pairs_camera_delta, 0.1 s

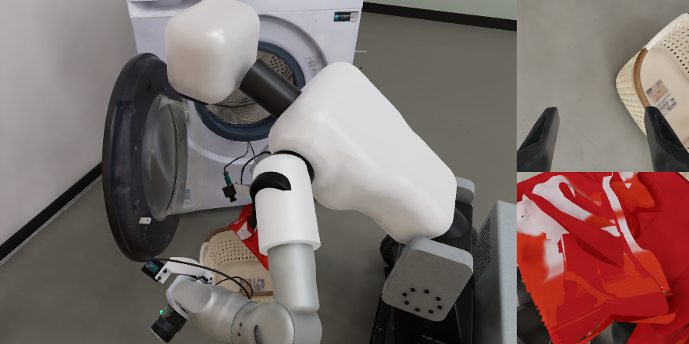R -21 144 963, -25 97 5, -11 -8 99, 10. L -160 237 759, -37 16 91, 56 -74 36, 41. Camera 1028, 0 -76 -65

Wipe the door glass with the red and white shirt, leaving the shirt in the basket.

R: position x=+0 y=+21 z=+13 rotation rx=+1.6 ry=-4.0 rz=-3.8 grip=-10 | L: position x=+31 y=+22 z=+47 rotation rx=-2.6 ry=+0.0 rz=-9.4 grip=+1
